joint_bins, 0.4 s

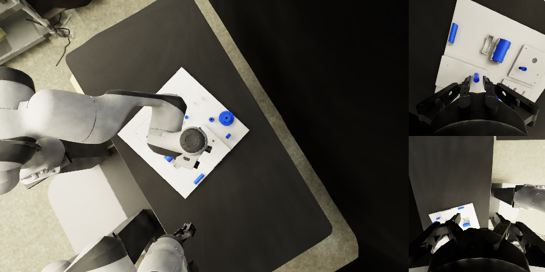R joints 1 -40 0 -153 1 113 45, 337 -241 315, 1 1 -100, -100 0 -1, 85. L joints -3 31 -26 -115 21 141 58, 529 -33 68, -1 0 -100, -58 82 1, 31. Camera 546 -74 1176, 3 4 -100, 85 -52 0

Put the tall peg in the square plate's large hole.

128 128 128 128 128 128 128 255 127 131 130 127 130 132 127 0
